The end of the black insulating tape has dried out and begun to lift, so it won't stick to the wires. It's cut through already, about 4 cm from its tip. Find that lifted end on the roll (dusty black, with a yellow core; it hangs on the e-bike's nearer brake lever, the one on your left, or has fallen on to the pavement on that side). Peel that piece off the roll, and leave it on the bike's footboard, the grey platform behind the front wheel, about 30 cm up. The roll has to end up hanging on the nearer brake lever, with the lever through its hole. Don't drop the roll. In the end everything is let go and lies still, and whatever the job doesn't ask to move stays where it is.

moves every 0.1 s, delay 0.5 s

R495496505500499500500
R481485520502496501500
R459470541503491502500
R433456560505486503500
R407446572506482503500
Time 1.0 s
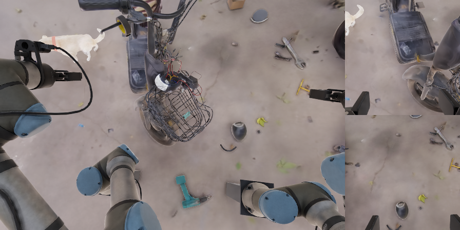C573 R617646310507586550599499488087 L397646335504587550600501491088

R381442577507479504500
R417462550504486503500
R403464546504485504500
R377462544505483505500
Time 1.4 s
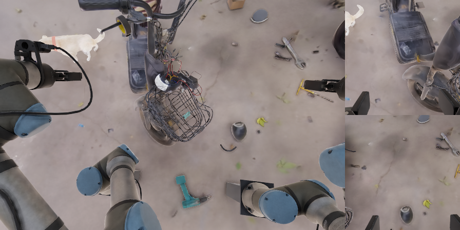C573 R608639319502585552600500495087 L397646335504587550600501491088

R389467538504485505500
R385474526503485505500
R368474518504483505500
R382477514504484504500
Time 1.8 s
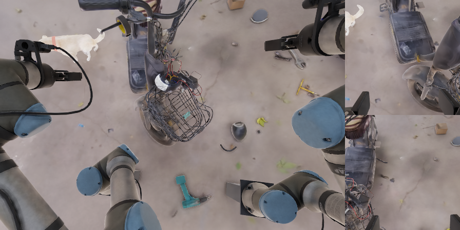C573 R574622343487581557598504517087 L397646335504587550600501491088

R390484502503486504500
R387487493502486505500
R399488493502488505500
R420494488501490504500
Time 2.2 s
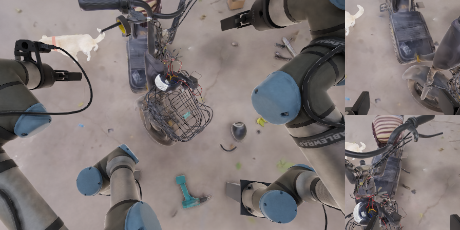C573 R533610356471577557593509536087 L397646335504587550600501491088

R433496486501492503500
R432495485501492503500
R470498493501497501500
R492499499
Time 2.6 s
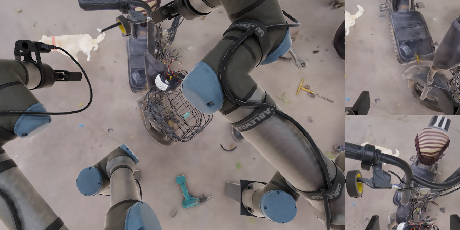C573 R488604357456573552583512554087 L397646335504587550600501491088

hold
hold
hold
R498503500500499500460 L500500500500500500460
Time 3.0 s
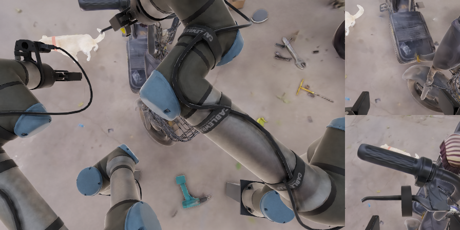C573 R465602353448570549577514562087 L397646335504587550600501491088

R496505501500499500460 L500500500500500500460
R495508502500499500460 L500500500500500500460
R496508503500500500460 L500500500500500500460
R496508503500500500473 L500500500500500500460
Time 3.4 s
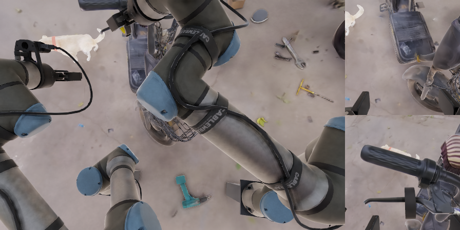C573 R464602353448570549577514562087 L397646335504587550600501491088

R496508503500500500481 L500500500500500500468
R495508503500500500495 L500500500500500500481
R495508502
R495508503
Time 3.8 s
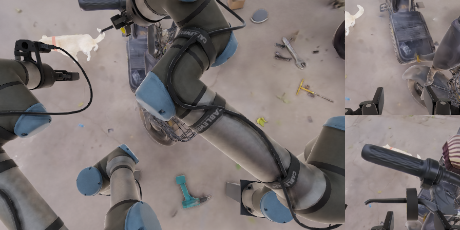C573 R462604353447570548577514563051 L397646335504587550600501491051

R496508504
R496507504
R496507504
R497505503
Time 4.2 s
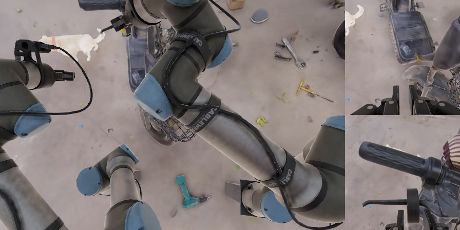C573 R461606354447570549576514563028 L397646335504587550600501491015

R498504503
R499503503
R500502502
R500501501
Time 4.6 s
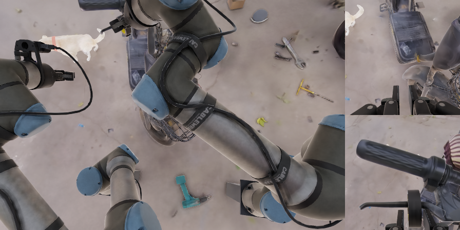C573 R459608355447570549576514563028 L397646335504587550600501491015

R501501501499500500472
R501500501499500500472
R501500501500500500472 L500498500
R500500500500500500482 L500496500
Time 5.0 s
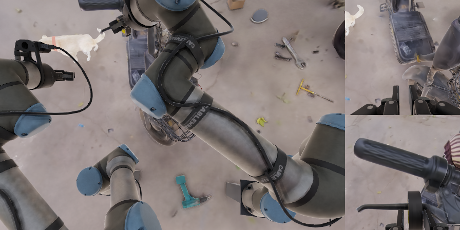C573 R458610356447570548576514563028 L397646335504587550600501491015

R500500500500500500482 L500496500
R501498500500500500482 L500497500
R501496501 L500496500
R499494500499500501490 L500495500
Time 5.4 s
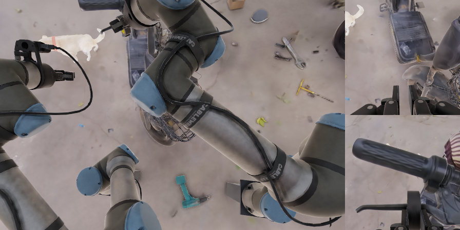C573 R458610357447570548576514563018 L397646335504587550600501491015

R498492498498500502490 L500494500
R496494497497501503490 L500495500
R496493497497501503490 L500494501
R497496498498501502490 L499497501
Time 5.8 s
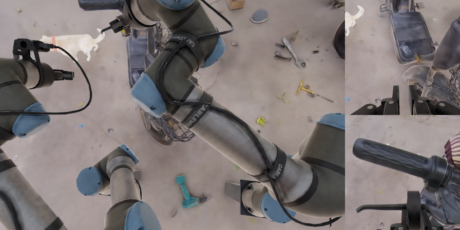C573 R458610357447570548576514563018 L398644335504586550600501491015

R498498499
hold
hold
hold
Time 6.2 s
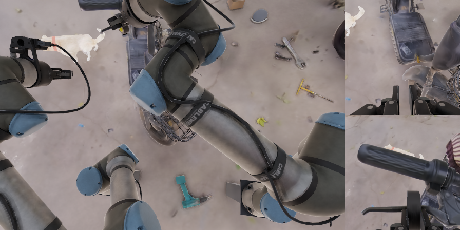C573 R458607356446570547576518562018 L398642335504586550600501491015

hold
R493498494502500501490
R477496480508501504490
R458492458514502507490
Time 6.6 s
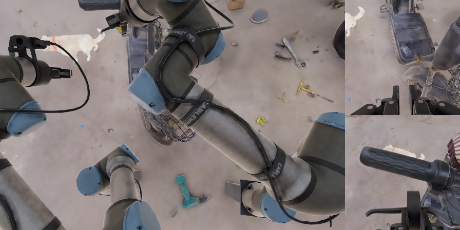C573 R457607356445570546577519561018 L397641335504586550600501491015

R450488440517504511490
R454485430516504514490
R468487435513504515490
R482490453508502511490
R494496478504501505490
R499499494
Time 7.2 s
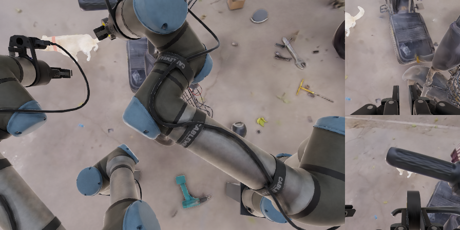C573 R447605346442561555577517562018 L397642335504587550600501491015

hold
hold
hold
hold
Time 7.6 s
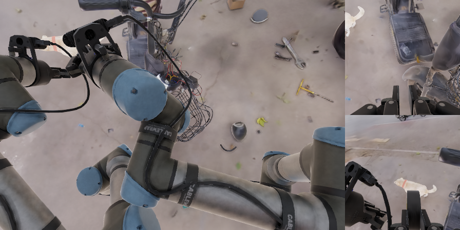C573 R436601326437542565576519562018 L397642335504587550600501491015

R500500501499501501490
R500499502499502504490
R501499503498503508490
R502499505497505512490
R504498506495506515490
R506497508494507519490
R509498508493508522490
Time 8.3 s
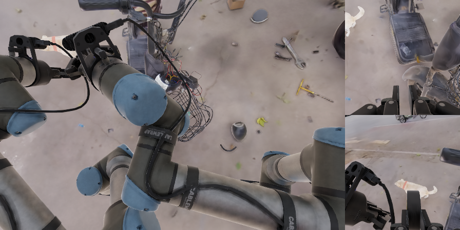C573 R436600325437541566576520561018 L397642335504587550600501491015

R512498508493508525490
R516498508492508528490
R520498508491508530490
R524499507490507532490
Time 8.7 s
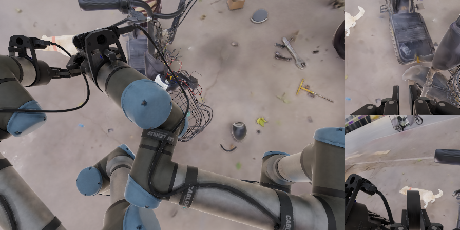C573 R436600327435534568576535555018 L397642335504587550600501491015

R528499506490506532490
R532500504490505533490
R536501503489504534490
R539503502490503534490
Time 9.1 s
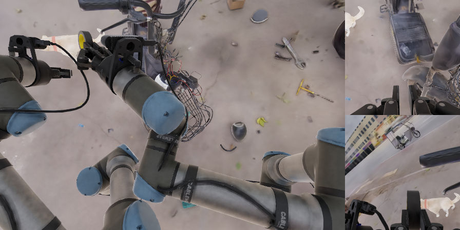C573 R441599329433519572565562544018 L397642335504587550600501491015

R541504501490502534490
R543504499491501532490
R543505498491500531490
R543506498493499529490
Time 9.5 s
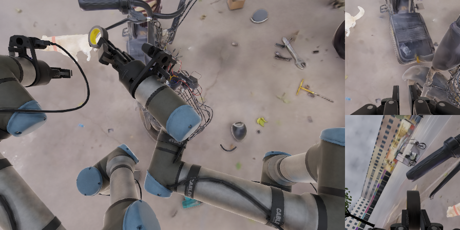C573 R451599331435500576535588530018 L397642335504587550600501491015

R540506497493499527490
R537506497494498523490
R532506497495498520490
R527505497497498516490
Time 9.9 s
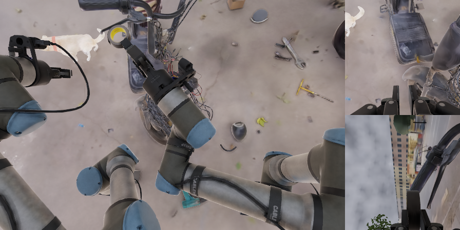C573 R466600331440482578495598519018 L397642335504587550600501491015

R521504498498499512490
R512504499498499507490
R506501500499500503490
hold
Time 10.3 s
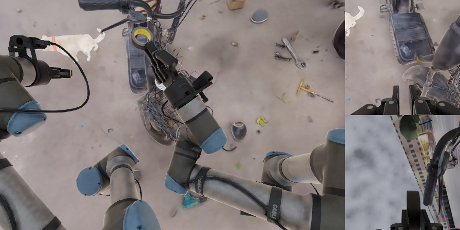C573 R480602329447470579463592510018 L397642335504587550600501491015

hold
hold
hold
L511494505503504501500
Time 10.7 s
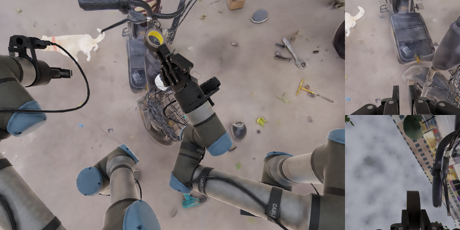C573 R487603328450465579450586507018 L397642335504587550600501491015

L540477515512513503500
L582454522524526505500
L617436515533536505500
L631429496535540504500
L620434478531537502500
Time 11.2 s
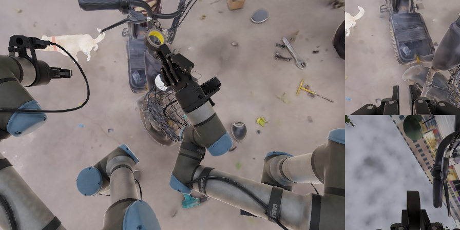C573 R487603328450465579450586507018 L397641335504586550600501490015

L584454474521526501500
L540479484510512500500
L511495494502503500500
hold
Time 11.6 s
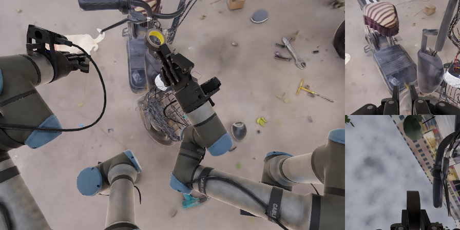C573 R487603328450465579450586507018 L427624341520568570591513461015

L501500498
hold
hold
hold
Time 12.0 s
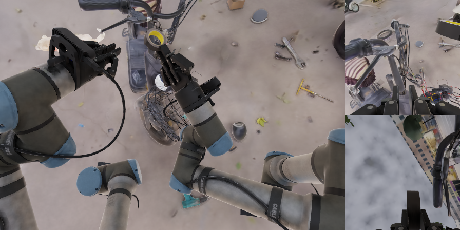C573 R487603328450465579450586507018 L454610334541551576577526441015

hold
L514492499505506500500
L544473493514518498500
L571458483522528497500
L565462478520527497500
L535481486511515499500
L510495496503504500500
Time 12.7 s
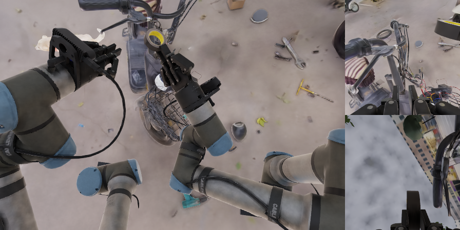C573 R487603328450465579450586507018 L455609333541551576576526441015

L501501500
hold
hold
hold
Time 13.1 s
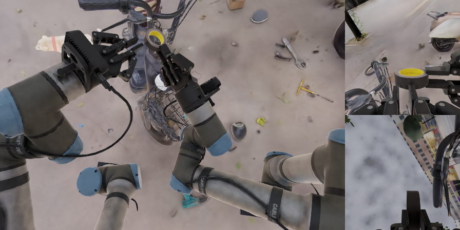C573 R487603328450465579450586507018 L474597328564533570559539429015

hold
L501500502
L501501502
L502501503
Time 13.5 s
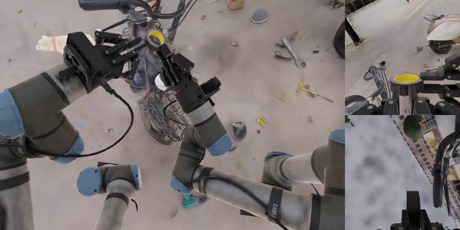C573 R487603328450465579450586507018 L476597327565532569557540428015

L503500501
L503501501
L503500501
L503500501
L503501501
L503500501
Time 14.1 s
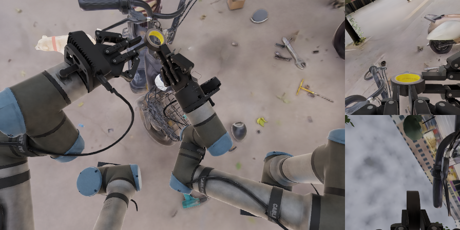C573 R487603328450465579450586507018 L476597328564532570558540429015

L503501501
L503501502
L503500501
L503501502
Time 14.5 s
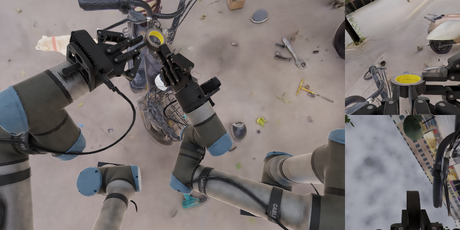C573 R487603328450465579450586507018 L477597329564532570558540429015

L502500500
hold
hold
hold
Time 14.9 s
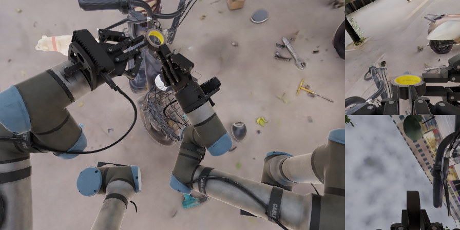C573 R487603328450465579450586507018 L477598329564532570558540429015

hold
hold
L500499500
L499499501
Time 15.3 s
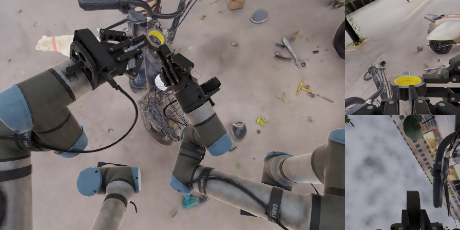C573 R487603328450465579450586507018 L478598330565532569557540428015

L499499502
L498499503
L498499503
L498499503502497500500
L498499503504493499500
L498500502506489499500
L498500501507487499500
L498500501507487499500
L498499501507488499500
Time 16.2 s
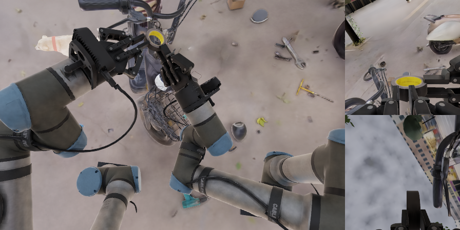C573 R487603328450465579450586507018 L477597330564532570558540429015

L498500502506489499500
L499500502506490499500
L500501501503494499485
L500501500501498500485
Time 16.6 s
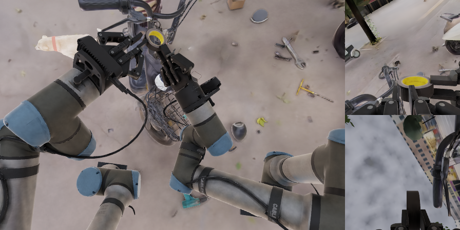C573 R487603328450465579450586507018 L476596331555525580567544440015

L500501500500500500485
hold
hold
hold
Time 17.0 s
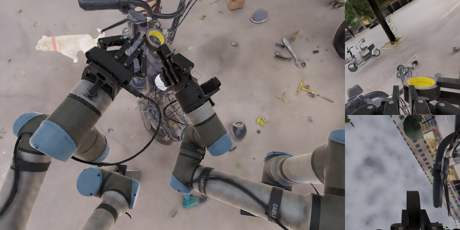C573 R487603328450465579450586507018 L475596331543518588575548454015

hold
hold
hold
hold
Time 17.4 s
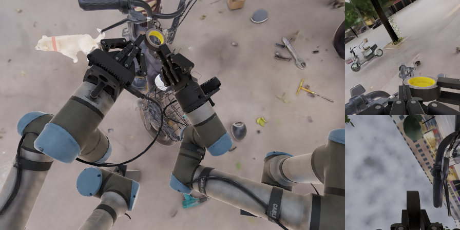C573 R487603328450465579450586507018 L475596331542517589575548455001

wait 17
L498499503
L497497506
L495496509
L494495509
L493495508
L493495508
L495496506
L495496505
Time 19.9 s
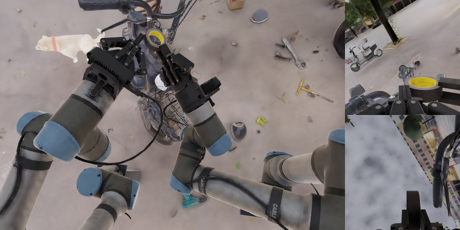C573 R487603328450465579450586507018 L475596332543517589575548455001

L495496504
L494495505
L496496503
L496496503
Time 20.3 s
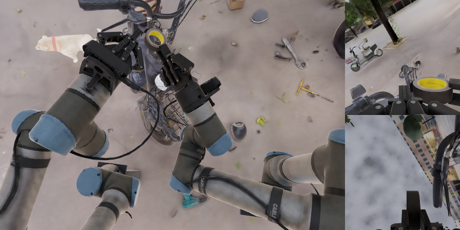C573 R487603328450465579450586507018 L473595335543517589575548455001

L496496503
L495496503
L496496503
L496496502
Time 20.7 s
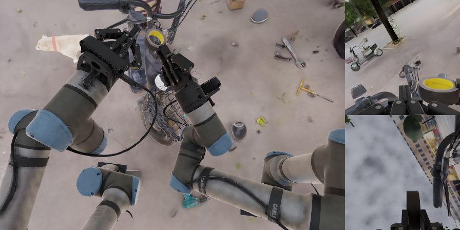C573 R487603328450465579450586507018 L472594336543517589575548455001

L496496502
L496497502
L497497501
L497496501
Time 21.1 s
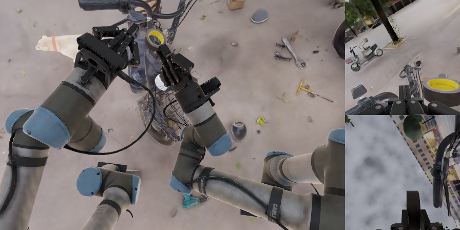C573 R487603328450465579450586507018 L471593337543517589575548455001

L496496501
L496496501
L496496501
L497496501
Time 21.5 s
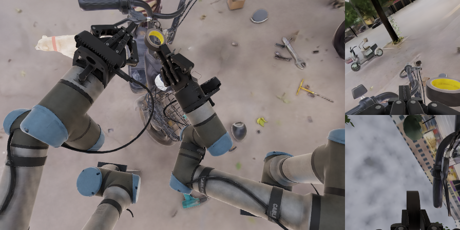C573 R487603328450465579450586507018 L471593338543517589575548454001

L496496501
L496497501
L496496501
L497496502
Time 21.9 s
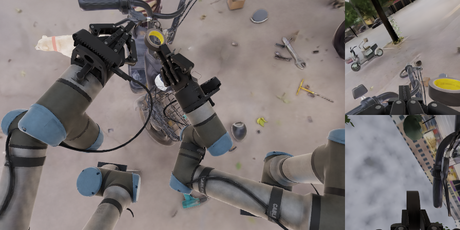C573 R487603328450465579450586507018 L470593338543517589575547454001

L497496501
L498498501
L498499500
L499498500
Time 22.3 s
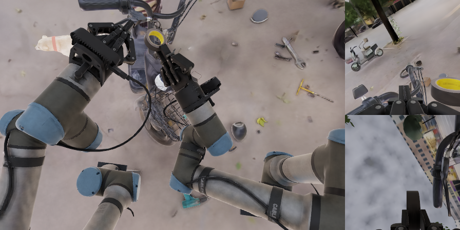C573 R487603328450465579450586507018 L469592339543517589575547454001

L499498500
L499498500
hold
hold
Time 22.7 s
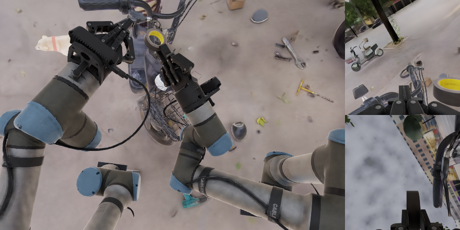C573 R487603328450465579450586507018 L469592339543517589575548455001

hold
L495508500498499500499
L484533499494495499499
L468567498489490498499
L456598494485486496499
L449616490482483496499
L449623485481482495499
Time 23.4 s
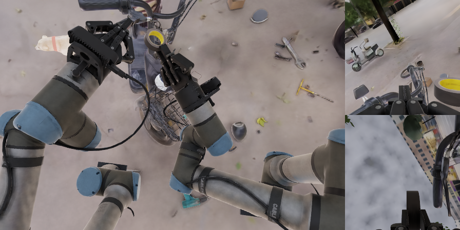C573 R487603328450465579450586507018 L468591339542517589575548455001

L454616482482483495499
L464597483486486495499
L478565487491491496499
L490530494496495498499
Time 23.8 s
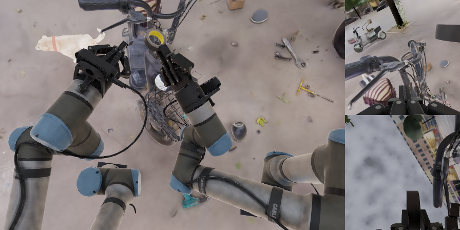C573 R487603328450465579450586507018 L456617338532529590582540459001

L497508498
hold
hold
hold
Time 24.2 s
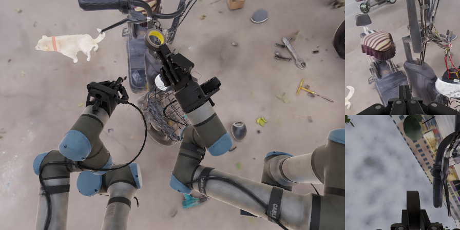C573 R487603328450465579450586507018 L441656332516546588591527469001

L501500501
L501500506499501499499
L501498513497501498499
L500497521496500496499
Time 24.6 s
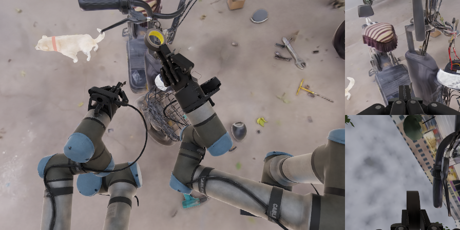C573 R487603328450465579450586507018 L439660332514547587592526472001

L498497529495499494499
L499498536495499493499
L498499543494500492499
L496502551492499491499
L495506558491499490499
L493512564491498489499
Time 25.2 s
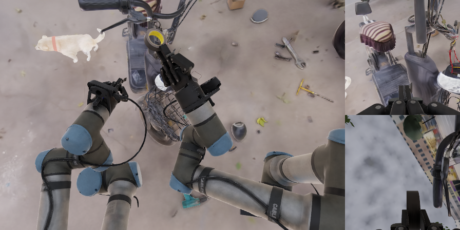C573 R487603328450465579450586507018 L439659337516550585593522470001

L491519569491498488499
L489527573490498487499
L488535577489498487499
L486544578488497487499
